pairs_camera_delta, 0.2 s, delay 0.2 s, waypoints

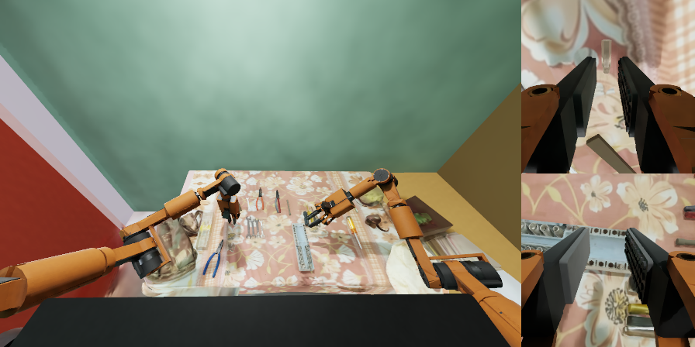R 217 208 770, -63 61 47, -13 -69 72, 28. L -140 235 877, 1 70 71, -97 -17 18, 17. Base. Camera 791, 0 -73 -69

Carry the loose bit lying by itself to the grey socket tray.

R: position x=-2 y=+1 z=+2 rotation rx=-0.1 ry=+0.4 rz=-0.2 grip=+2 | L: position x=+0 y=+1 z=+1 grip=-1 | base forward=+0 left=+0 turn_left=+0.0
